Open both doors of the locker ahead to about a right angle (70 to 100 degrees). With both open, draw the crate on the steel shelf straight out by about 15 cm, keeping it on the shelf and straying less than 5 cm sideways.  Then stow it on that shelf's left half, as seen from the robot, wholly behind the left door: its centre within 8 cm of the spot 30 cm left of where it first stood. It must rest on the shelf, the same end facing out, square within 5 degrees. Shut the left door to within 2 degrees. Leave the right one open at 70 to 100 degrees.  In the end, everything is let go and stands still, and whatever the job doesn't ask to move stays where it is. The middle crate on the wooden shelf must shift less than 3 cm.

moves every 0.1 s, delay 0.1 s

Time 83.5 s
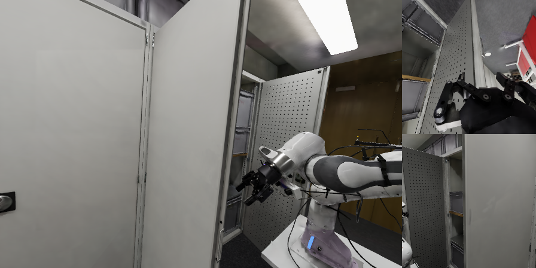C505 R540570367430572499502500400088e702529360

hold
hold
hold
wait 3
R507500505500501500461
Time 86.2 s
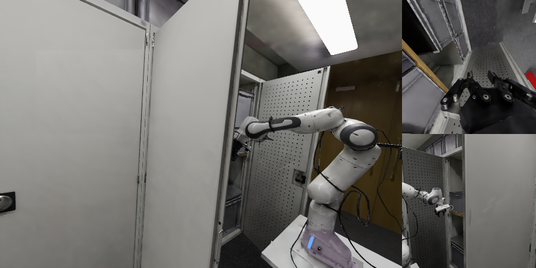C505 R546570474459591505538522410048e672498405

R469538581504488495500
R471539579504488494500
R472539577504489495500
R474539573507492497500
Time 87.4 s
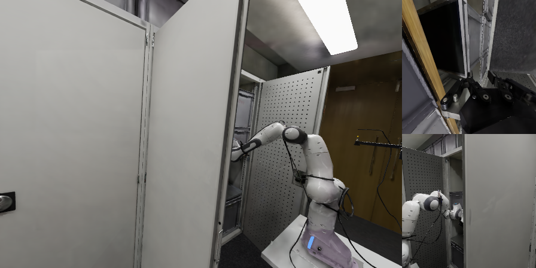C505 R535610541464587533548547426048e646512458

R496541550515502501500
R495531542513501501500
R495523537511501501500
R495513528509501500500
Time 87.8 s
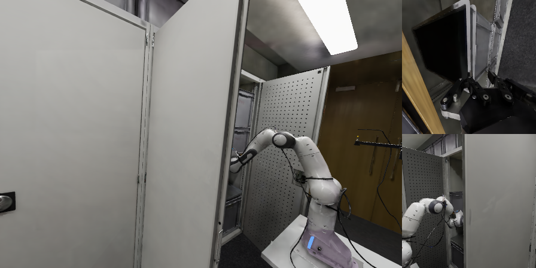C505 R536625554463581545547558433048e638520464

R495505522507501500500
R494498514505501500500
R495493509503501500500
R497491507
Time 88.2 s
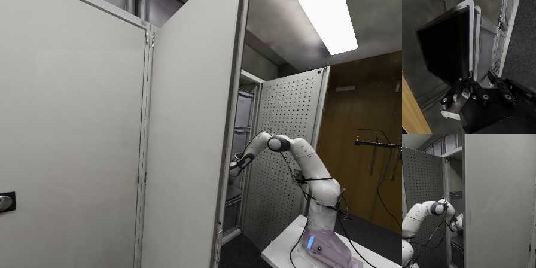C505 R535629559463579549546561436048e633525466

R498491506
R499492505
R500493505
R500494504
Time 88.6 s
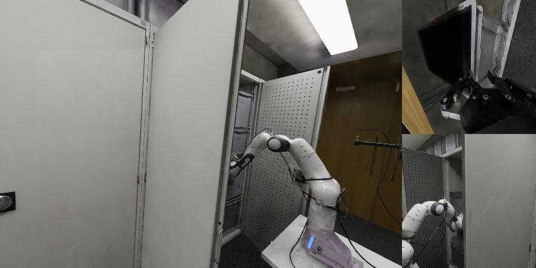C505 R535628560463578550546562437048e633525466

R500496502
R501498500
hold
R502500499
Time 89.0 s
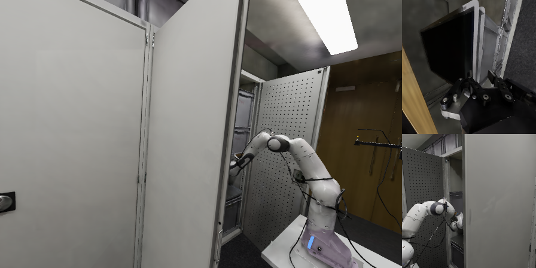C505 R534627561463578551546563437048e632525465

R502500499
R502500499
hold
hold
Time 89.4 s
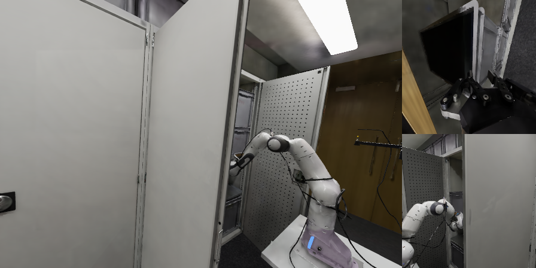C505 R534627561463578551546563437048e632525465

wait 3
R497504504
R493509508
R486519515
R479528522
R476532523
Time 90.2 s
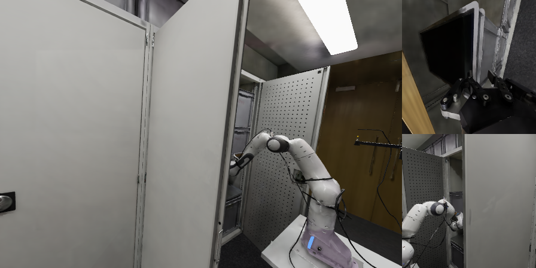C505 R534628562465578551546562437048e631527466

R476532523
R479528521
R482524519
R485521518
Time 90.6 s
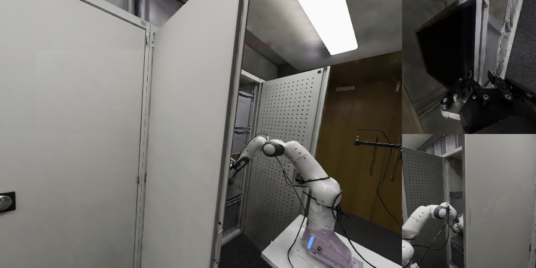C505 R529636567465579551546562436048e627535470

R486520517
R488518516
R489517514
R492514512
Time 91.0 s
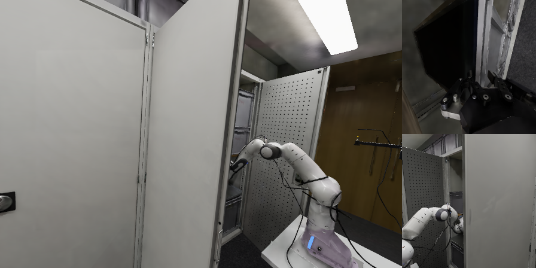C505 R527640570465578551546562436048e626540472

R494510509
R495508507
R496506506
R496506505
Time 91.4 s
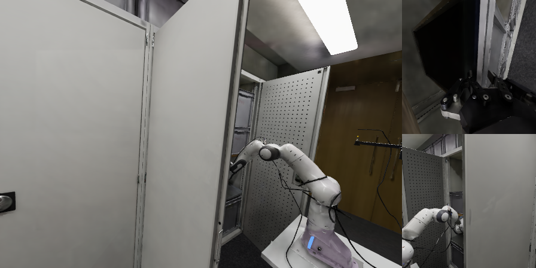C505 R526641571465578552546562437048e625543473

R497506504
R498506504
R498505503
R498503502
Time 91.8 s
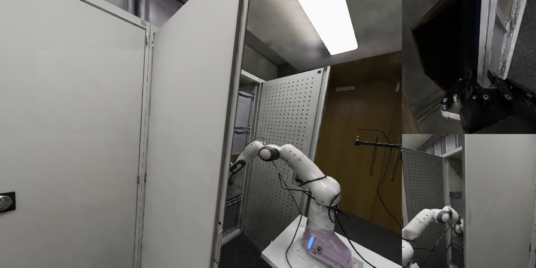C505 R525642572464578551546562436048e625544474

hold
R498499499
R499498499
R500498499
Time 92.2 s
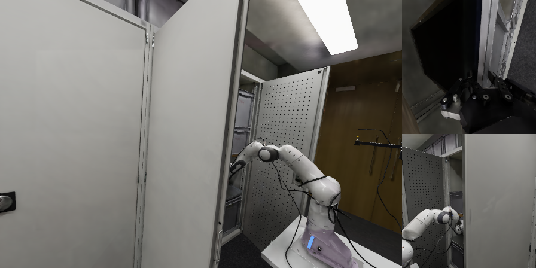C505 R525643573464578550546562437048e625545475

hold
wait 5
R501499499500501500460
R502500499500501500460
R502500499500501500460
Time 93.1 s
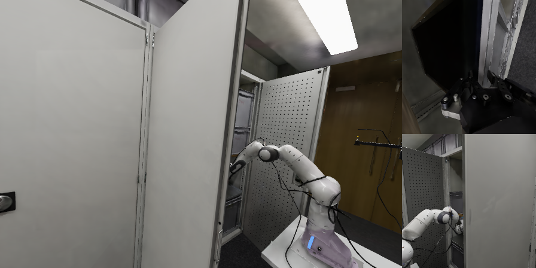C505 R524643573463578550546562437041e625545475

R502500499500501500464
R501500499500501500473
R501500498500501500482
R501500498500501500483
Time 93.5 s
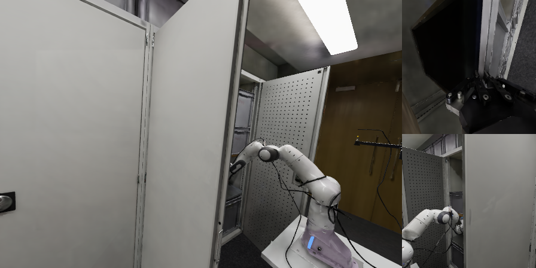C505 R524643573463578551546562437018e625545475

R501500498500500500483
hold
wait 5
R501495498
R501491498
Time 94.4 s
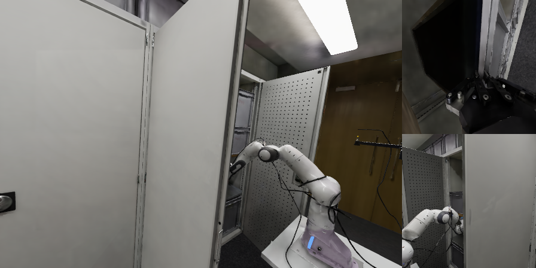C505 R524643573463578551546563437018e625545475

R501488498
R501485498
R501485499
R500485499
R500485500
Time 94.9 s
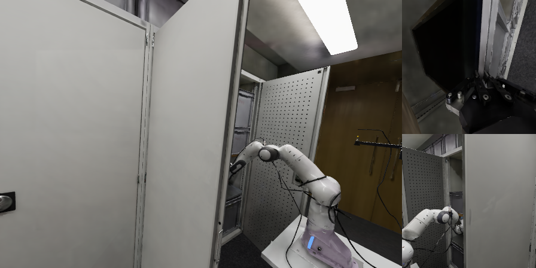C505 R525643572464578551546562437018e625545474

R499485501
R499485501
R499485501
R499485501
R498486502
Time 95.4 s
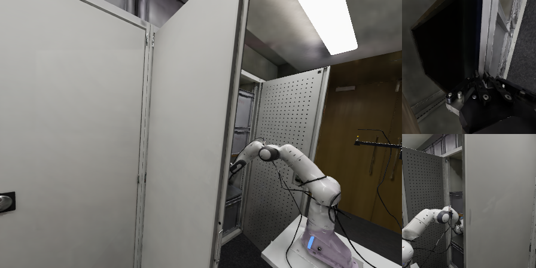C505 R525643572464578550546562436017e625544474

R498486503
R498486504
R497487505
R497487506
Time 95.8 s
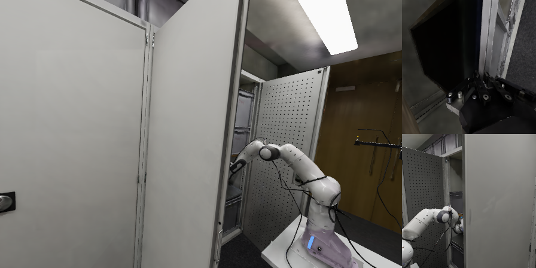C505 R525642571464579549546561435015e626543474

R497488506
R497488506
R497489506
R497490505
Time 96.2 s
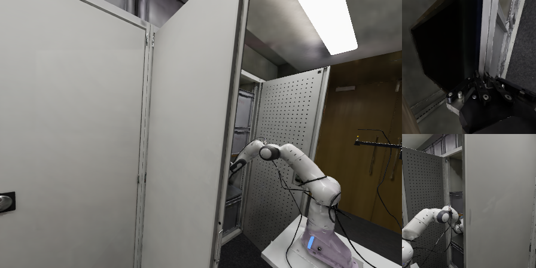C505 R526641571464579550546561436015e626543474

R497492505
R497495503
R497498502
R497500502
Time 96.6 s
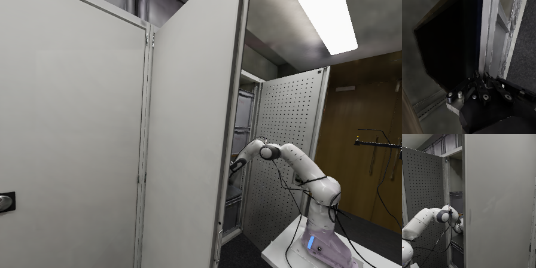C505 R525639572464578550546562436015e626542474

R498501501
R498501501
R498501501
R498501501
R498501501
R498501501
R498501501
R498502501
R498502501
R501502497
R504502492
R509502486
R513502480
R518501473
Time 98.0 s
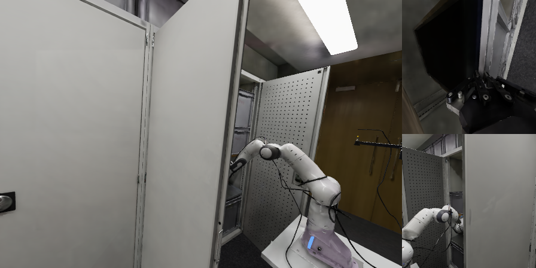C505 R525639572463578551546563437015e626542473

R523499467
R530496460
R535494454
R540494450
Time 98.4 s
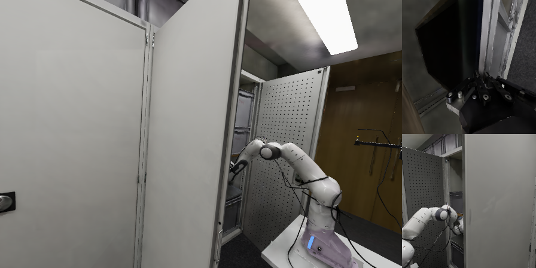C505 R527641567462577552545564438015e625539470

R543494448498501498490
R545495448498502498490
R546496449497502498490
R544496453497502498490
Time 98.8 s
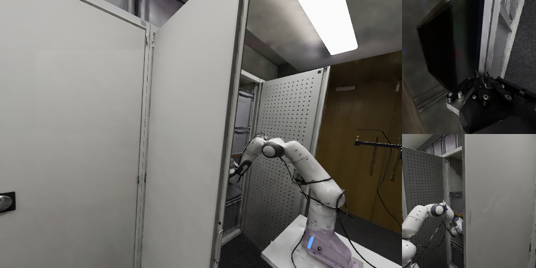C505 R533640557461576552545565439015e623532462

R542496457497502498490
R540497462497502498490
R538498465497502498490
R535501470497502498490
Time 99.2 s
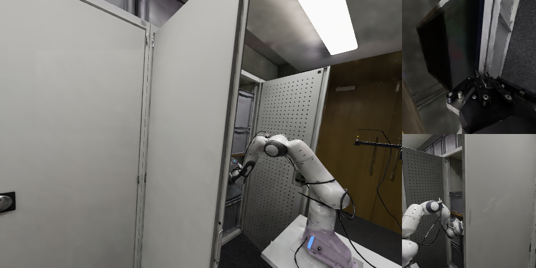C505 R539640548462576552546565439015e622527454

R531504475497502499490
R527506481497502499490
R524507486498502499490
R521505490498503499490
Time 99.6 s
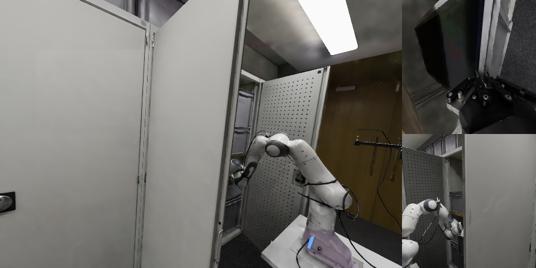C505 R542641543461577551546564439015e621526450

R520504491498503499490
R519504492498503499490
R519504493498503499490
R519504494498503499490
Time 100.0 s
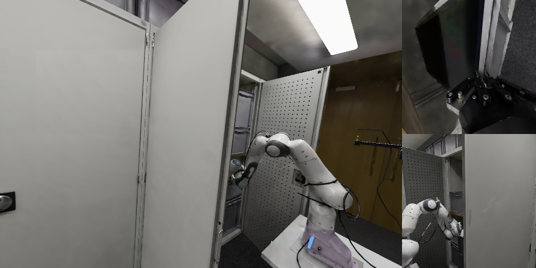C505 R543641542461576552546564439015e621525449

R518504494498503499490
R518504494498503498490
R516504494498503498490
R513504495498502498490
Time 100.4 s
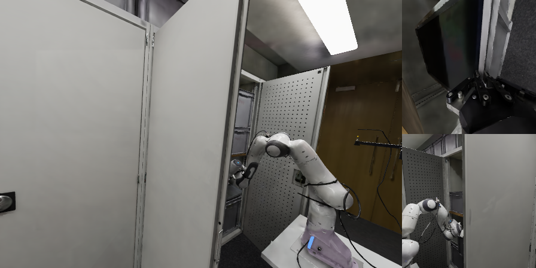C505 R545641542462576552546565439015e621525448

R510504496498502498490
R507504497
R504504499
R502504500
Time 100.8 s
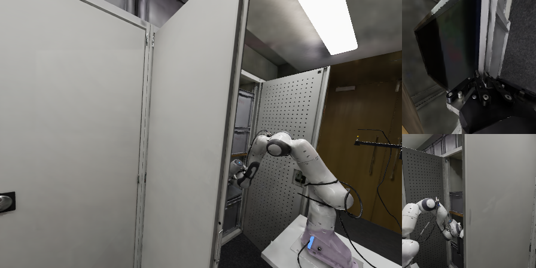C505 R547641541463577551545564437015e622523448

R500504501
R500504501
R500504501
R499504501
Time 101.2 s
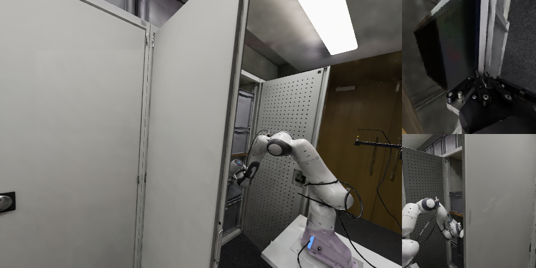C505 R548641541464578551545563436015e622523448

R499504501
R499504501
R499504501
R499504501
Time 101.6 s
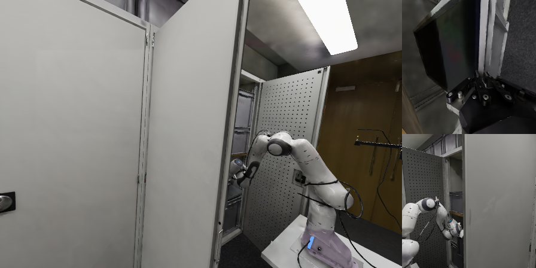C505 R548641541464578551545563436015e622523448

R499504501
R499504501
R499504501
R499503501500499500523
R499502501500499500523
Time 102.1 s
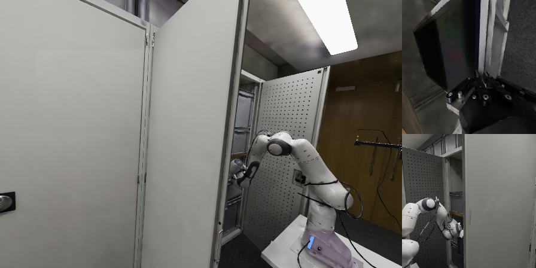C505 R548641541464578551545563436015e622523448

R499502500500499500523
R499500500501499500514
R502494496501499500506
R505488492
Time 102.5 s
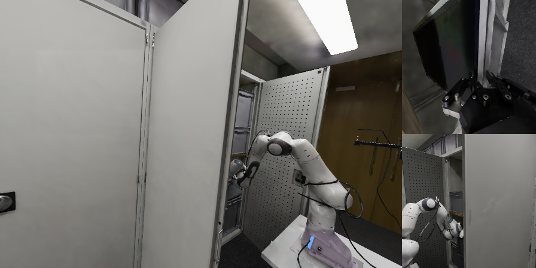C505 R548642540464578551545562436038e623523448

R511478485
R518470477
R532471486499501498500
R544476497497502498500
